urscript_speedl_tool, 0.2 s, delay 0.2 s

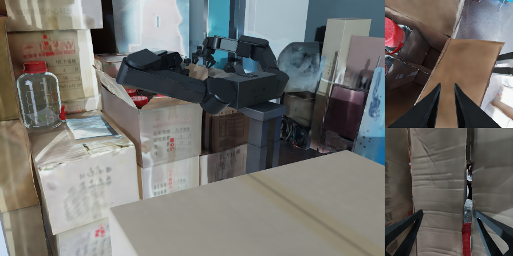R 48 369 2120, -37 91 17, 84 25 49, 99. L -45 374 1593, 29 88 37, 81 -2 -58, 27. Camera 1343, 0 34 94, 100 0 0

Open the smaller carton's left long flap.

speedl(in_tool([-0.011, -0.013, 0.026, 0.00, -0.02, -0.01]), a=5) # right
rq_move(2) # right
speedl(in_tool([0.050, -0.062, 0.027, 0.18, -0.03, -0.31]), a=5) # left
rq_move(127) # left
